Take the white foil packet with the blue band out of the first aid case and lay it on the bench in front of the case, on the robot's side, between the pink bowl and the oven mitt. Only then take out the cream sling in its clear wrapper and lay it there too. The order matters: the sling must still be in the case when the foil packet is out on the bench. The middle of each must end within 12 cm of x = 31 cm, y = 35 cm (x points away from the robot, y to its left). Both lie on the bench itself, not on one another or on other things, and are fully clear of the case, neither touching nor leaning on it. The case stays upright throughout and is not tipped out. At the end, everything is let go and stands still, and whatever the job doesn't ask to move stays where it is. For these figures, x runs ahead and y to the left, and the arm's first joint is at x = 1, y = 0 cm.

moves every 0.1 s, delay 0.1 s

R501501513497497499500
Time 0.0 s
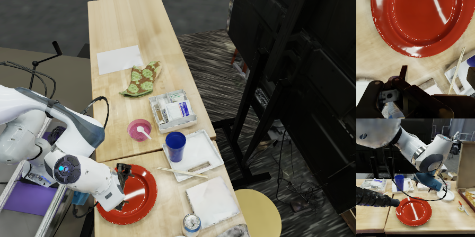C553 R453717331526594521514475596087e336620374

R502501525493494498500
R503502539489491497489
R502501547487490496489
R500499552486490495492
R497497539489493495500
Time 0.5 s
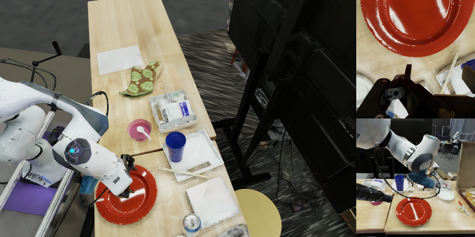C553 R456719343525596514503485599076e334620376

R495497538489493495494
R495497538489492494494
R497498543487491494495
R497498536490493495500
R497498537490493495493
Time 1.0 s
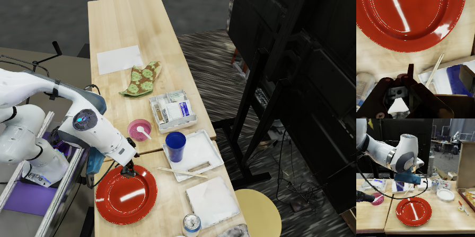C553 R457719359529596504491498600070e328621380

R498498538489493495493
R499499542487492494495
R498499535490493495500
R498499536489493495494
R498498536489492495494
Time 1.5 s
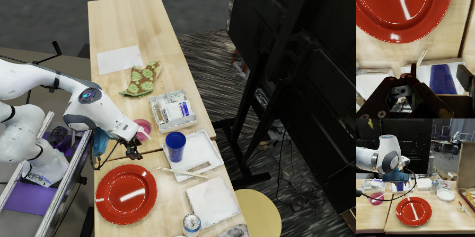C553 R458719373532595496480511597062e325622383

R499498541487491494500
R499498533490493495500
R499498535490493495494
R500498535489492495494
R501498541487491494495
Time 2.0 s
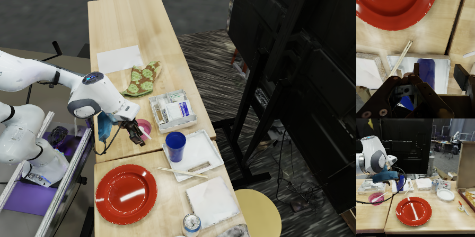C553 R459720387537592488470524592051e324622387

R500498532490493495500
R501499532489493495493
R503499532489493494493
R505499537487492494493
R505499529490494495500
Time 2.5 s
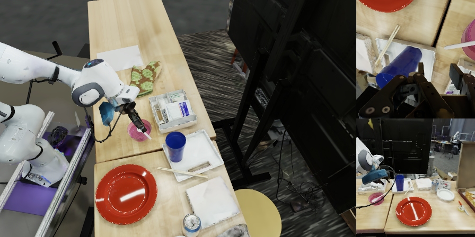C553 R458720403543588480461538584043e323623391

R507499531490493495493
R510498533489492495493
R512498540488491495500
R511499532491493496500
R511500533490493496494
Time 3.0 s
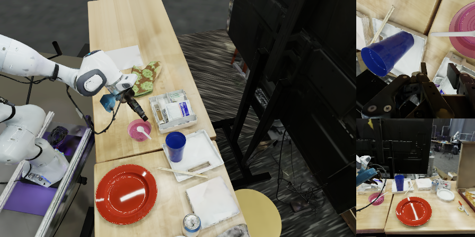C553 R458721417551582474454551572036e325623396

R512500534488492496494
R513501537487492495495
R512503541486490495493
R513504543485490495493
R513503536487491496493
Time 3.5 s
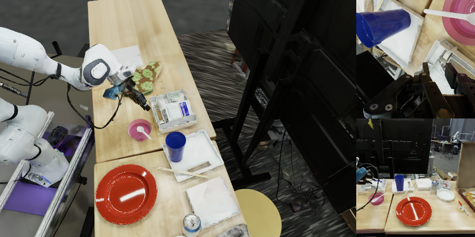C553 R460722431559574469448565556023e330623401

R514505537488492496500
R515507539489492496500
R516508540489493496500
R514506531493496498500
R514507527496497498500
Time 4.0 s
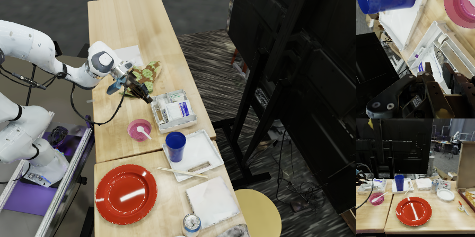C553 R462726445567566465446575538023e341623402

R515507523497497498500
R514509521497497498500
R512509521499497500500
R511510520502498501500
R510510517502499502500
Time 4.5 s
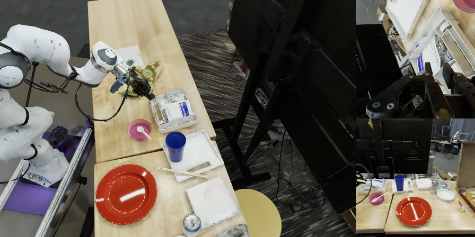C553 R465728451571561464447580529023e360623394

R507509515501499501500
R505507514499499500500
R505504513
R506503512498499498500
R506501509
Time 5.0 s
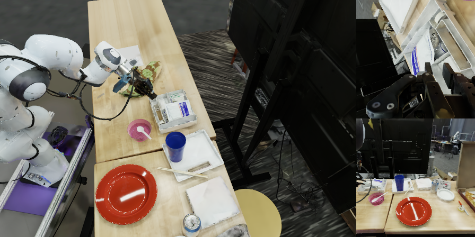C553 R466732456570562465444578527023e373626388

R506500506
R505498503
R505497502
R505496501500501497500
R505496501500501497500
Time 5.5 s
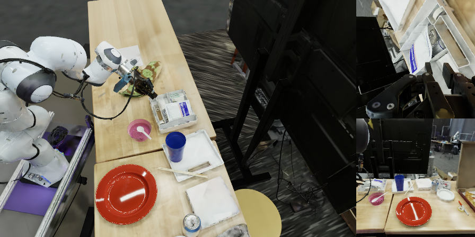C553 R466733457571562465444579526023e376628388

R504497501
R502498501
hold
hold
hold
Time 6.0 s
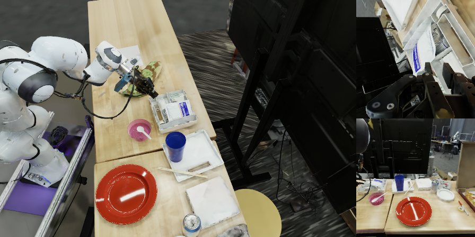C553 R467732457572560465446580527023e378628388

hold
R509511495
R517520492
R521526491
R516524494
R515520496
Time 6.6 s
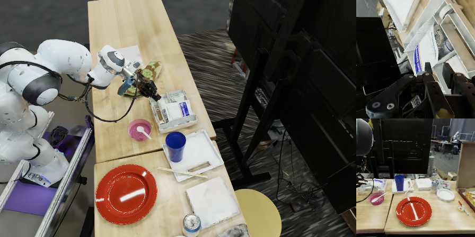C553 R472737454572559465447580526023e381630388

R513515497
R513511497
R511509497
R508507498
R507505499
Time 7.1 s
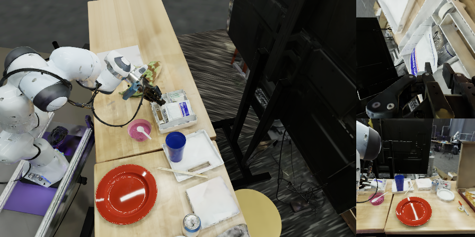C553 R477742452571560465446580526023e388634386

R507503499
R508502498
R508502497
R507502497
R505502499
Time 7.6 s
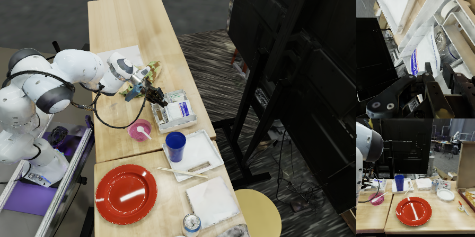C553 R480743451572560464446580526023e389635386

R503501501
R501500502
R500499502
R500499502
hold
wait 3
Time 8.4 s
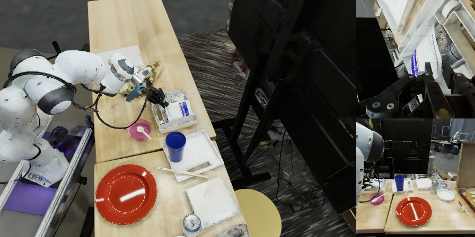C553 R480743451572560465446580527023e390636386

R500499500500500500476
R500499500500500500476
R500500500500500500479
R500500500500500500488
R500500499500500500493
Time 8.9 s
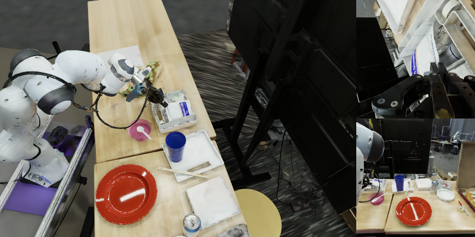C553 R480743451572560465446580527006e390636386

R500499499500500500493
R500499499500500500494
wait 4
R498495500
R495490500
R492479500
R489468500
R478452503497504503494
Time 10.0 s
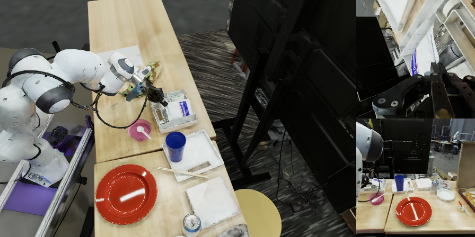C553 R480741452572561466446579528005e387634387

R467440504495507505494
R457450507494508505494
R451464508492508504494
R448480506492508504494
R459492502493507504494
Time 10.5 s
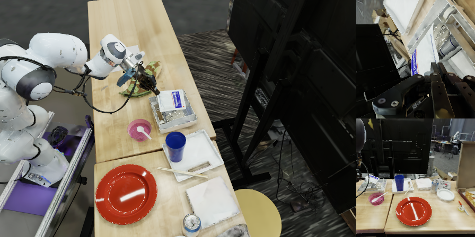C553 R467725458566563459445578530005e375627391

R459497502493507504494
R458499503494507505494
R452500507494508505494
R460499506496507504494
R458499508496507504494
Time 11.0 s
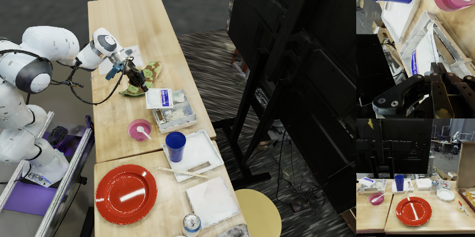C553 R453725461561563452443577529005e371627395

R456500508496508504494
R452500509496509505494
R459501508496508505494
R458503509496508505494
R457504509496509506494
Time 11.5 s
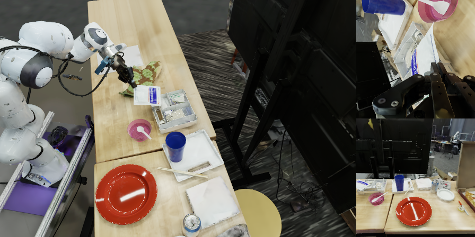C553 R439723466557562447443577529005e371627399

R452506511496510507494
R460506509496509506494
R460511509496509506494
R459517508495510507494
R455523509494512508494
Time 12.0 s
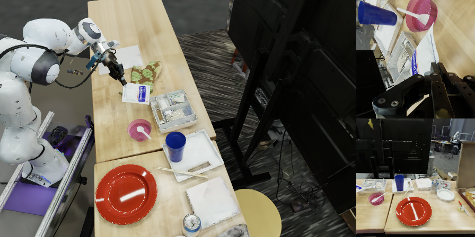C553 R425725470551563441443576532005e374630404

R463520507495510507494
R471527505495509507494
R479530501495509507494
R483532498494509507494
R484530497494509507494
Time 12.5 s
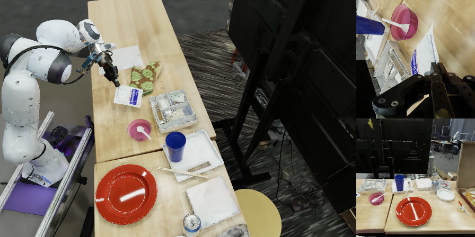C553 R417733474543564436442574534005e379635411

R485526498494508506494
R485521498495507505494
R487513498495506504494
R488510497496504503494
R489508496496504503494
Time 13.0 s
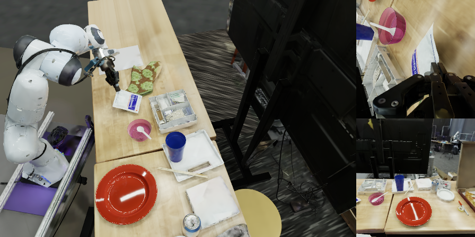C553 R415741474538564433441572535005e384640415

R490509495496503502494
R491510495496503502495
R491511495496503502495
R491511495496503502495
R491511495497503503495
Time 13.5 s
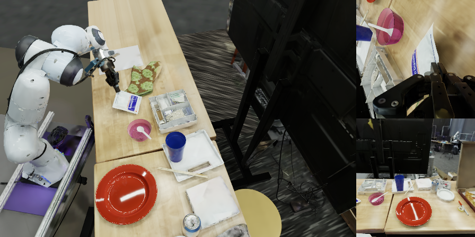C553 R415742474538563433441573535005e385641416

R491510495497502503495
R492510495497502503495
R492510495497502503495
R492510495497502503495
R492509496497502503495
R493508498498502503495
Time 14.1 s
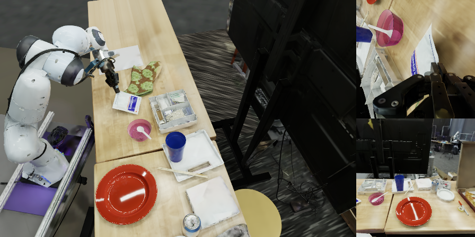C553 R414744473537562431441573534005e385642417

R495505500
R497502501
R498501502
R498500501
R498500501
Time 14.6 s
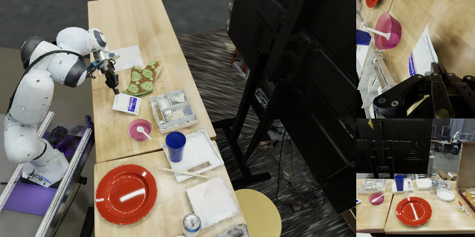C553 R413745473535561429441573534005e387644418

R498500501
R498500501
R498500501
hold
hold
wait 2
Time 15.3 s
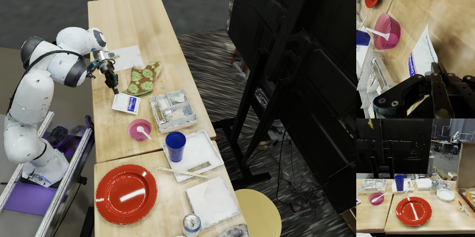C553 R413745473535562430440573534004e387644417

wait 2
R498509503505500505514
R495517506509500511512
R495523507513499515523
R502520501512498515515
R506513497512498515519
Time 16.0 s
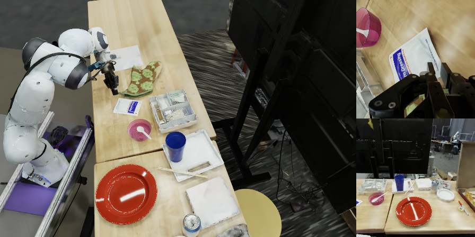C553 R409752477523576439431557545023e390644414

R507507495511497515512
R507499496511497515509
R505494496511496514500
R506480494508498508500
R508468490505499502500
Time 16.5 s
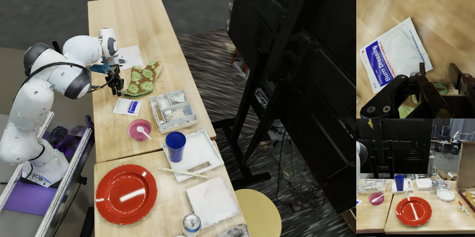C553 R410755480502589455422529555040e393642403

R519453484504503497500
R530442478504506493500
R542449472504506492500
R549462467502506491500
R550476465501505492500
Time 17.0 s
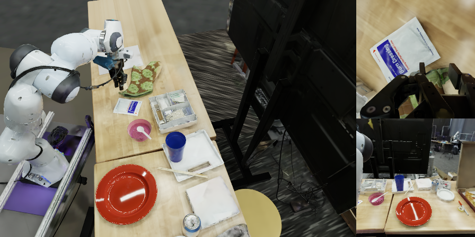C553 R419739479496594467429521567040e389636394

R548487466500504493500
R547493467500504494500
R547495468500504495500
R547496469500504495505
R548494470500504495505
